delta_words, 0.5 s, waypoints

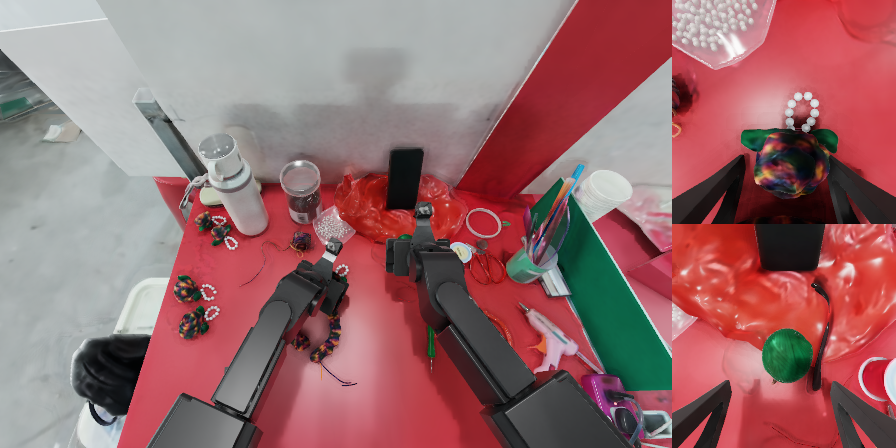R 154 588 272, -1 81 58, 100 1 0, 77. L -27 646 221, 24 87 43, 87 1 -50, 63. Base. Camera 662, -1 87 50, 100 1 0

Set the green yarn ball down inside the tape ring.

R right 0 open 2 L left 47 up 50 near 33 tipaway 3 cw 9 tipright 4 open 14
